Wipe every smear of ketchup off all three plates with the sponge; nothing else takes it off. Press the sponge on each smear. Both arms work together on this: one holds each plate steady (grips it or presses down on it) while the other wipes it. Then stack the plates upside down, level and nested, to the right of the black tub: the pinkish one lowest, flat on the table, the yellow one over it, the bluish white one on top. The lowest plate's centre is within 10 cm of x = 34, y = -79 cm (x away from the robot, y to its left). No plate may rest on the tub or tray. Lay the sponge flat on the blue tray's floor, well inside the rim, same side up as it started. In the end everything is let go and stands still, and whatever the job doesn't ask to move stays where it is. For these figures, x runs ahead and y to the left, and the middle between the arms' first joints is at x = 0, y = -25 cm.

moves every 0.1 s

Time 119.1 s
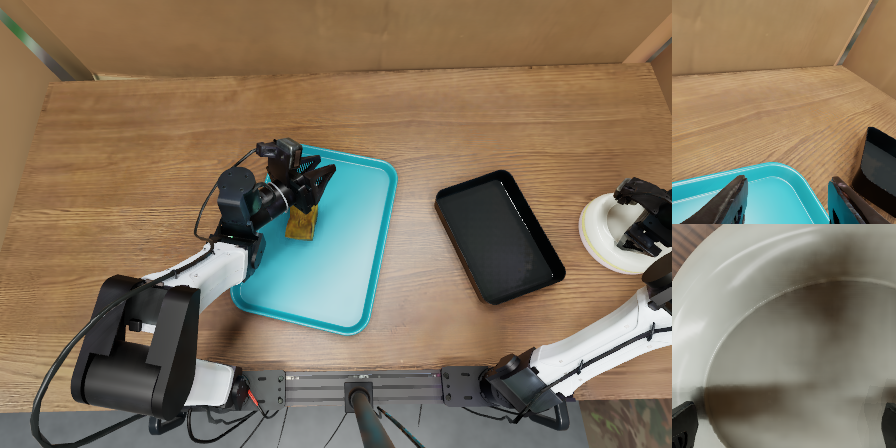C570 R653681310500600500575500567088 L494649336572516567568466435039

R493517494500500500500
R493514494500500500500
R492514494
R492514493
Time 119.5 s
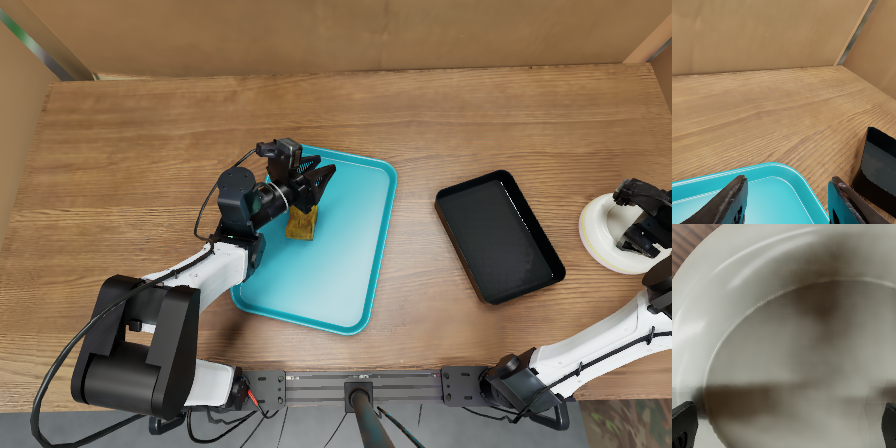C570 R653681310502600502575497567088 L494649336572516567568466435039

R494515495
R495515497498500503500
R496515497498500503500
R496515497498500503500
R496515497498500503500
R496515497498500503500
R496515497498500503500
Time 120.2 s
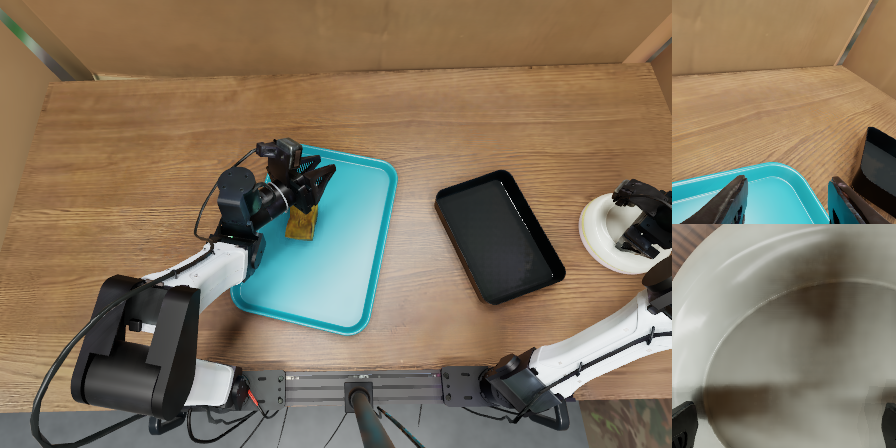C570 R652682310502600502575497567088 L494649336572516567568466435039

R496514498
R497504498
R498497499499500501500
R499482500501500499500
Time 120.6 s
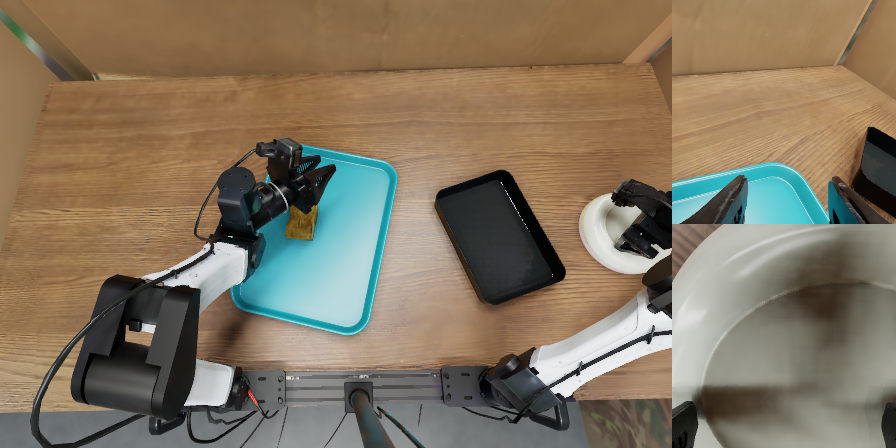C570 R652682310501600502575498567088 L494649336572516567568466435039

R499466500503500497500
R494460495507500493500
R489455490512500488500
R483449484515500485500
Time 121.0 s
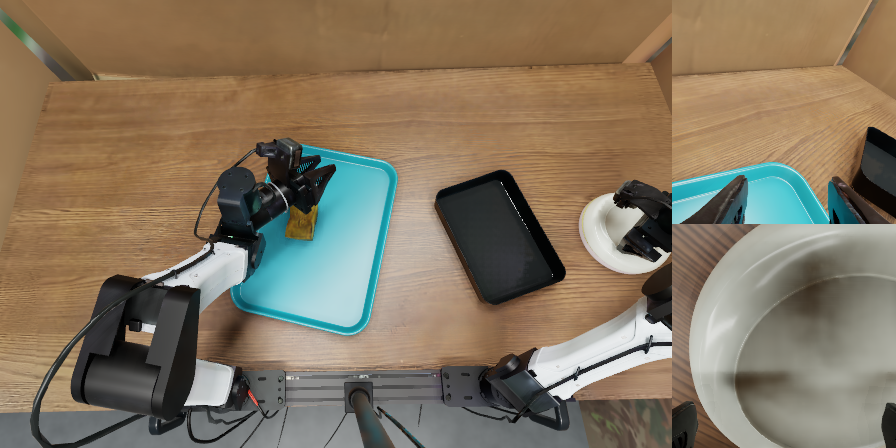C570 R649676307506600506574492566088 L494649336572516567568466435039

R481447482516500484500
R484457486513500487500
R487468489509500491500
R492482493506500495500
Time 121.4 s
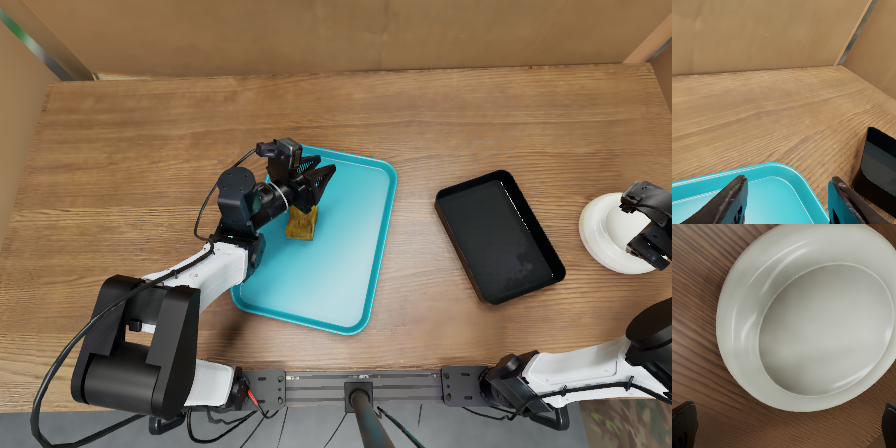C570 R646665304518597517572475564088 L494649336572516567568466435039

R494489495504500497500
R496490496503500498500
R497489497503500497500
R497488498503500497500
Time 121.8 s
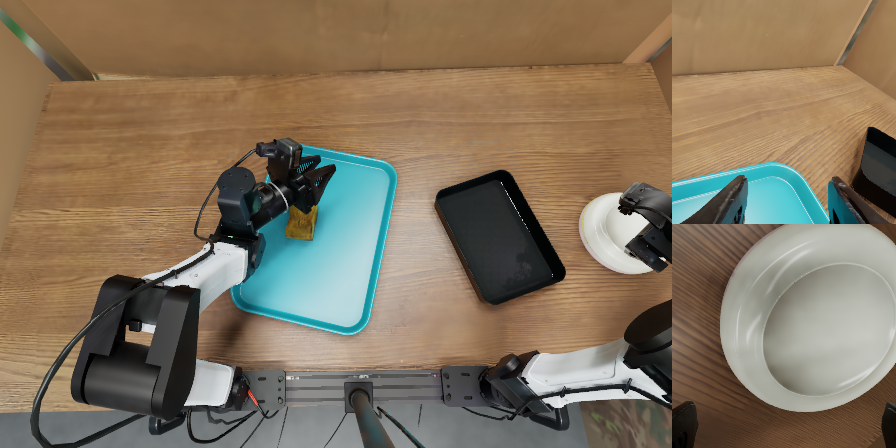C570 R645665303519597518572474564088 L494649336572516567568466435039

R497488497503500497500
R498489498503500498500
R498493499
hold
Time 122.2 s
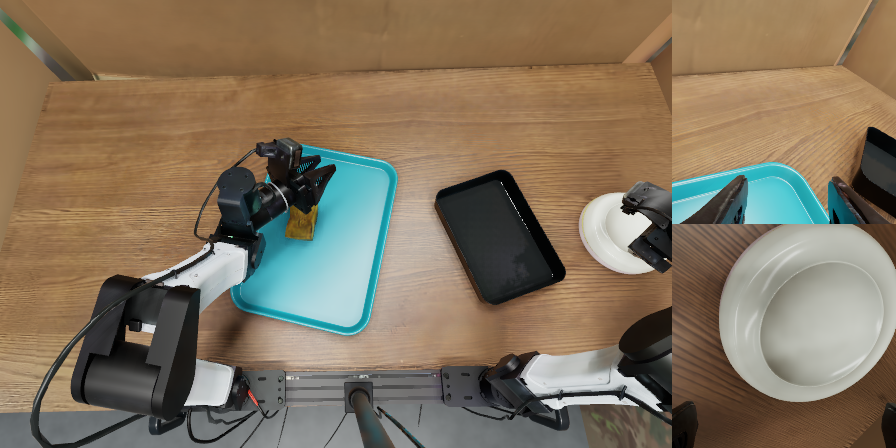C570 R645662303521596520571471564088 L494649336572516567568466435039

hold
hold
hold
hold
hold
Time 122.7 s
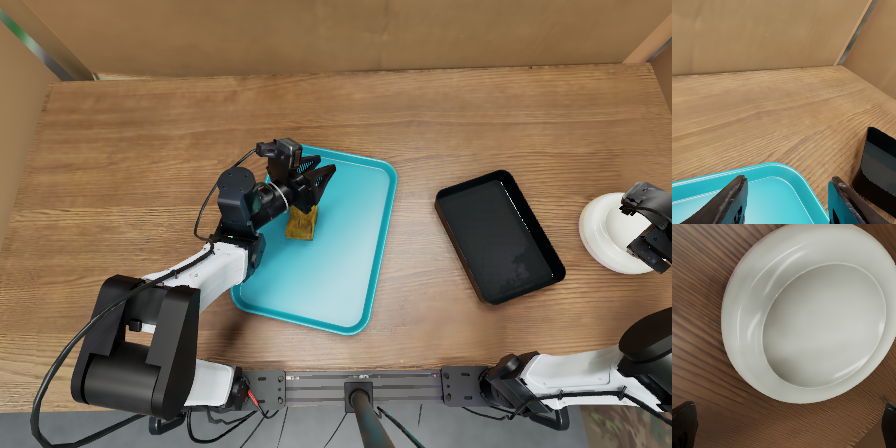C570 R644662302521596520572471564088 L494649336572516567568466435039

hold
hold
hold
hold
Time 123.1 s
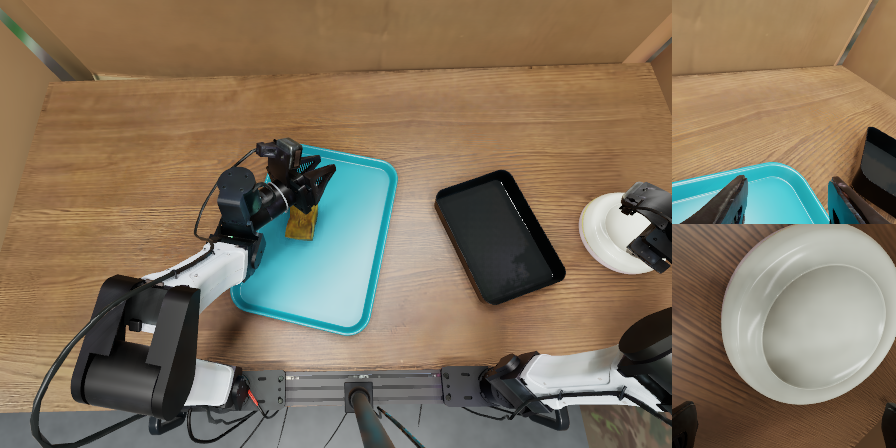C570 R644662303520596520572471564088 L494649336572516567568466435039

hold
hold
hold
hold
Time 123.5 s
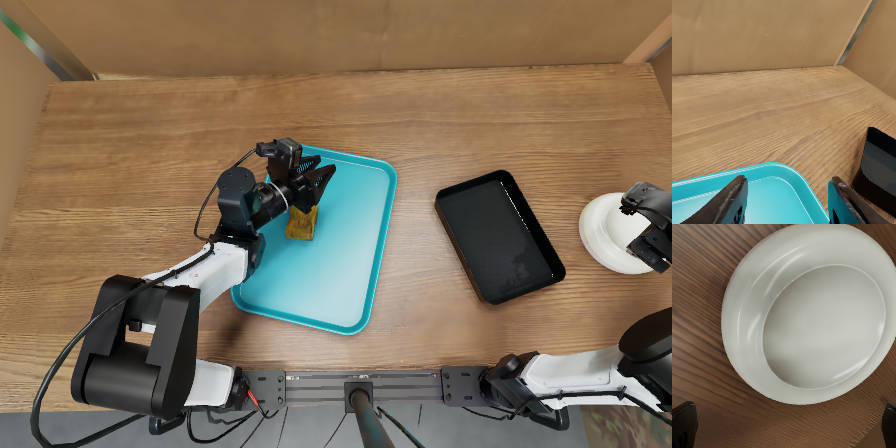C570 R644662303520596520572471564088 L494649336572516567568466435039

hold
